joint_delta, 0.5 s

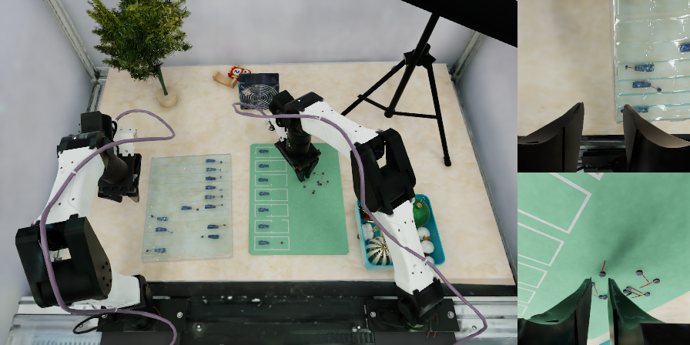R joints 33 134 111 -66 1 1, 358 -77 26, 2 1 -100, 53 -85 0, 15. L joints 11 82 63 -56 3 10, 258 352 112, 24 -1 -97, -1 -100 1, 40. Camera -155 16 959, 49 2 -87, 0 -100 -2

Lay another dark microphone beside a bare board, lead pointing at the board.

R498503485525498495499 L500500500500500500499
